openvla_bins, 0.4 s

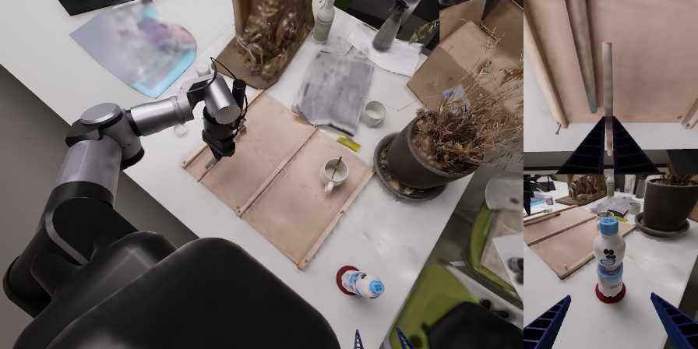R 295 399 623, -4 -75 65, 100 -4 1, 102. L -153 -60 867, -13 46 88, 77 60 -20, 12. Camera 879, 0 -32 -95

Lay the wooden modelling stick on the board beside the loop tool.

128 128 128 128 128 128 254 184 132 158 128 127 126 0
